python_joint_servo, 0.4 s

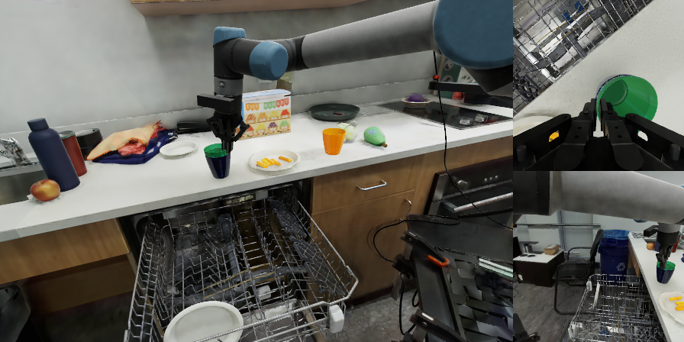R joints -199 -46 53 -105 -87 -111, 821 -132 104, 15 1 -99, 99 3 15, 5. Camera 444 457 366, 39 -80 -45, -91 -41 -7
arm.servo_j([-3.479, -0.799, 0.928, -1.840, -1.515, -1.938])
arm.gripper.move(0.005)

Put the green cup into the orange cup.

arm.servo_j([-3.479, -0.803, 0.925, -1.834, -1.515, -1.938])
arm.gripper.move(0.000)
